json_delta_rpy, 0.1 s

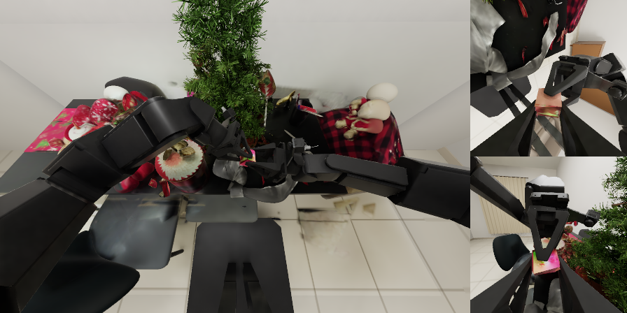R 400 -19 234, 13 98 14, 99 -13 -1, 39. L 401 -3 240, -20 -70 -68, -12 -67 73, 34. Base. Camera 220 22 559, 49 0 -87, 0 -100 0

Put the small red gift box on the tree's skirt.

{"right": {"position": {"x": 0.7, "y": -2.1, "z": -0.6}, "rotation": {"roll": 0.0, "pitch": 0.1, "yaw": -0.3}, "grip": 0.33}, "left": {"grip": 0.28}}
